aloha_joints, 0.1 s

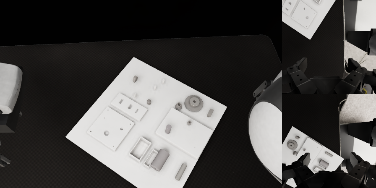R joints 1 -39 3 -155 1 115 48, 329 -232 301, -1 -2 -100, -100 0 1, 85. L joints 0 -42 0 -153 -1 111 45, 327 246 322, 0 -1 -100, -100 0 0, 85. Camera 156 5 771, 50 -1 -87, -2 -100 0
[-0.002, -0.725, 0.000, -2.673, -0.015, 1.946, 0.783, 1.00, 0.012, -0.689, 0.053, -2.703, 0.018, 2.003, 0.832, 1.00]

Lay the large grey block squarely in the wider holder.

[-0.002, -0.725, 0.000, -2.673, -0.015, 1.946, 0.783, 1.00, 0.029, -0.602, 0.124, -2.754, 0.073, 2.130, 0.973, 1.00]
